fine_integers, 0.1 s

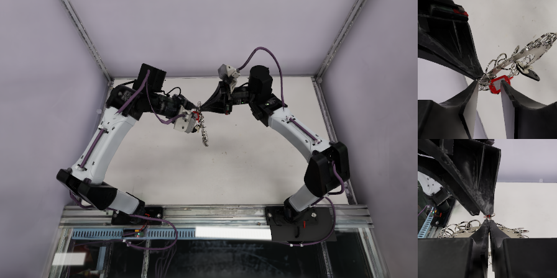R 289 33 341, -12 99 -2, 99 11 -4, 2. L 268 63 341, 9 -82 -56, -65 38 -66, 30. Camera -178 8 951, 49 1 -87, 0 -100 -1
28950,3302,34091,-11617,-12480,-10815,174,26793,6324,34143,9589,-23907,13131,2958

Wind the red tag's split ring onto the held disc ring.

28697,3201,34703,-11382,-12643,-10982,0,27097,6492,34316,9700,-24100,13281,2876
